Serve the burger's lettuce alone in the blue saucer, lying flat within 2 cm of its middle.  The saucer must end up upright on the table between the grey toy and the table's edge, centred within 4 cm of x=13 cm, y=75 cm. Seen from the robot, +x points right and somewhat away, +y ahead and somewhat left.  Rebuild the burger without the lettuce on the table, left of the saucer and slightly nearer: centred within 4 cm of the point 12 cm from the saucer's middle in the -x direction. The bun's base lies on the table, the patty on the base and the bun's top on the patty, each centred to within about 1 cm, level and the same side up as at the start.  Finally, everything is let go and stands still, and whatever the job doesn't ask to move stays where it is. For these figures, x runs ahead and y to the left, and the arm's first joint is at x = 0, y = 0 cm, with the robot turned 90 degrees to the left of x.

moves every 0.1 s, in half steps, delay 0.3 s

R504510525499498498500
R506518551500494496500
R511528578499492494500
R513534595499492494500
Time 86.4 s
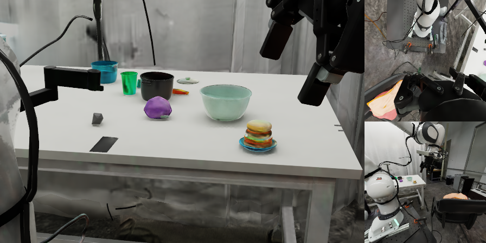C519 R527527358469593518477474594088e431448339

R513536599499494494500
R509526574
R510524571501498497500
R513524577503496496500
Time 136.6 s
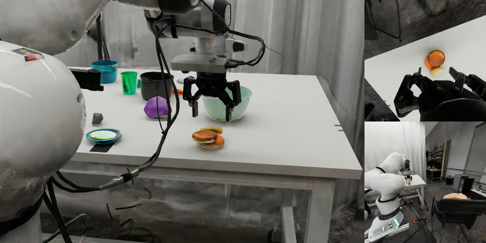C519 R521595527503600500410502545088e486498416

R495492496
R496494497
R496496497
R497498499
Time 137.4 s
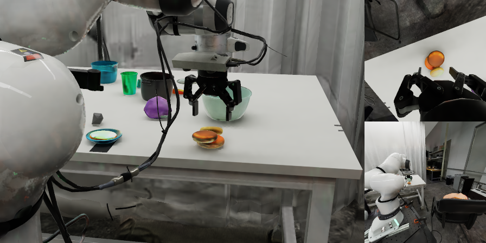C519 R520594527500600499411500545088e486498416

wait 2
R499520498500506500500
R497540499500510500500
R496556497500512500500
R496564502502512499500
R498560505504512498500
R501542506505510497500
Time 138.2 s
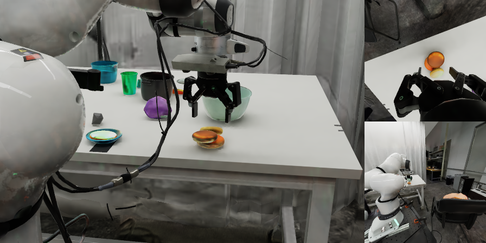C519 R520596526499600499411500546088e486499416

R504534507504508495500
R504526507504506495500
R505526506503506496500
R505526506503506496500
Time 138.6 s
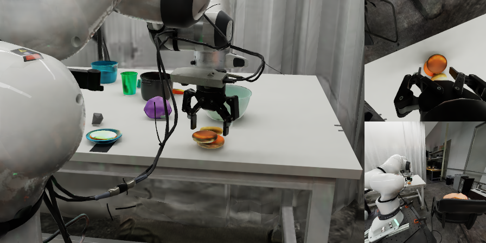C519 R519604526498600498413499549088e487502417

R505526506504506495500
R506520508504506495500
R506520508504506495500
R506520508504504494500
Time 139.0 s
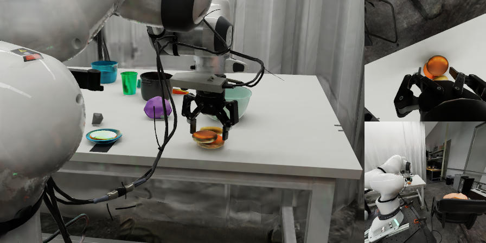C519 R519607525498600498413499549088e487504417

R508516507504504494500
R508514507504504494500
R508510507504504494500
R506508508504504494500
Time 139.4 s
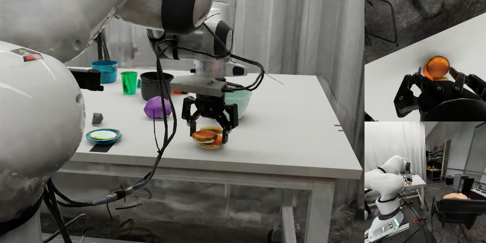C519 R518609525497600498413499550088e487505417

R506508508504504494500
R506508508504504494500
R505508506502504495500
R502506504
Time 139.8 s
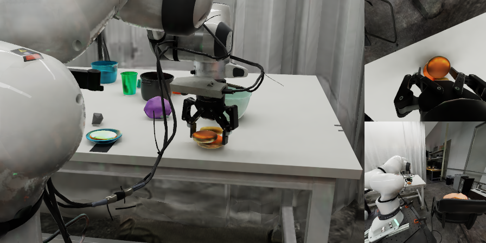C519 R519609525498600499413499550088e487505417

hold
hold
hold
R504498498
